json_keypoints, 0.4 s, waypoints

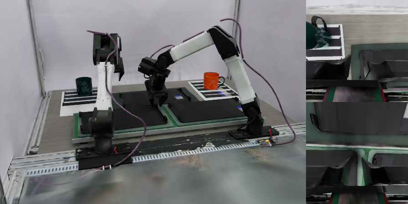R 286 37 55, 55 1 -84, 4 -100 1, 37. L 569 195 108, 64 -3 -77, -1 -100 3, 38. Camera -914 343 565, 90 -22 -38, -24 -97 0
{"right": {"points": [220.3, 35.4, 155.1, 284.7, 65.2, 54.2, 286.8, 8.2, 54.9]}, "left": {"points": [492.2, 198.4, 199.7, 568.9, 165.7, 108.7, 569.7, 223.8, 107.0]}}

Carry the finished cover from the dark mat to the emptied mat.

{"right": {"points": [220.3, 35.4, 155.1, 284.7, 65.6, 54.2, 286.9, 7.8, 54.9]}, "left": {"points": [482.2, 182.6, 182.3, 558.0, 152.5, 89.7, 557.8, 210.2, 88.7]}}
